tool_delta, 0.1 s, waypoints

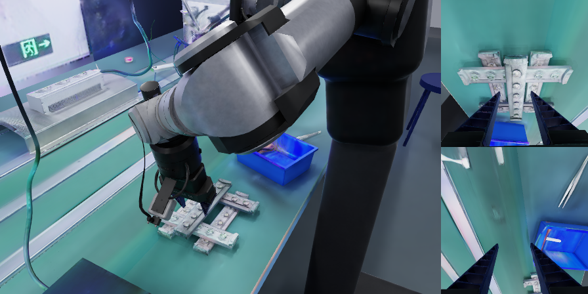R 77 467 1079, 0 100 0, 78 0 -62, 59. L -61 552 632, 10 98 18, -88 1 47, 58. Camera 614, 0 52 85, 100 0 0

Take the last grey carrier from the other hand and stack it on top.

R500500500500500499499 L493500470500500501501
